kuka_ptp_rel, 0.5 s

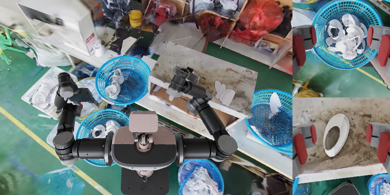R joints -7 109 -144 83 25 -139 -88, 516 -310 93, 54 -33 -78, -56 -83 -4, 106. L joints -149 -73 116 -116 -72 147 -72, 351 418 -93, 4 -1 -100, 0 -100 1, 106. Camera -165 -9 1028, 47 0 -88, 0 -100 0

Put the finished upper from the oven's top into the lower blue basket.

R: PTP_REL {A1 -4.85, A2 8.33, A3 -2.03, A4 -8.40, A5 -14.73, A6 1.11, A7 7.56}
